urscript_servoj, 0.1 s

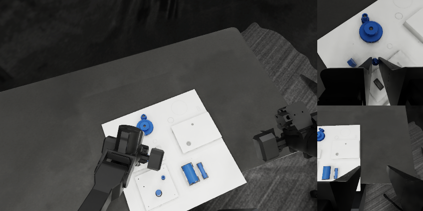R joints -40 69 66 -61 -20 -35, 248 -383 208, 54 0 -84, 0 -100 0, 50. L joints -36 113 72 -17 0 0, 381 -31 47, 43 -32 -85, -59 -80 0, 10. Camera 169 -34 789, 40 -14 -90, -36 -93 -1
servoj([-0.7025, 1.2121, 1.1562, -1.0619, -0.3555, -0.6156]) # right
rq_move(106) # right
servoj([-0.6344, 1.9645, 1.2582, -0.3031, 0.0041, -0.0018]) # left
rq_move(226) # left

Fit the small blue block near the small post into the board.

rq_move(105) # right
servoj([-0.6366, 1.9705, 1.2575, -0.2987, 0.0013, -0.0081]) # left
rq_move(255) # left
